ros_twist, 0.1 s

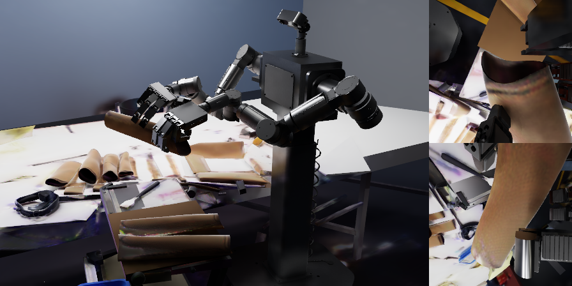R 601 -36 296, 48 7 -87, -75 -49 -45, 107, tips -59 -36 150, -94 -157 147, -71 -178 144, -6 -90 65. L 542 48 252, 13 -51 -85, 68 67 -30, 57, tips -57 79 131, -74 155 130, -43 162 129, -11 105 32. Camera 946 1615 822, -32 -88 -34, -94 34 0

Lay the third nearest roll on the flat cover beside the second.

right_twist: {linear: {x: 0.005, y: -0.001, z: -0.010}, angular: {x: 0.00, y: 0.00, z: 0.00}}
right_gripper: {position: 0.110}
right_thumb: {thumb_x: 0.000, thumb_y: 0.000, thumb_z: 0.000}
right_index: {index_x: 0.000, index_y: 0.000, index_z: 0.000}
right_middle: {middle_x: 0.000, middle_y: 0.000, middle_z: 0.000}
right_ring: {ring_x: 0.000, ring_y: 0.000, ring_z: 0.000}
left_twist: {linear: {x: 0.000, y: 0.000, z: 0.000}, angular: {x: 0.00, y: 0.00, z: 0.00}}
left_gripper: {position: 0.002}
left_thumb: {thumb_x: 0.000, thumb_y: 0.000, thumb_z: 0.000}
left_index: {index_x: 0.000, index_y: 0.000, index_z: 0.000}
left_middle: {middle_x: 0.000, middle_y: 0.000, middle_z: 0.000}
left_ring: {ring_x: 0.000, ring_y: 0.000, ring_z: 0.000}
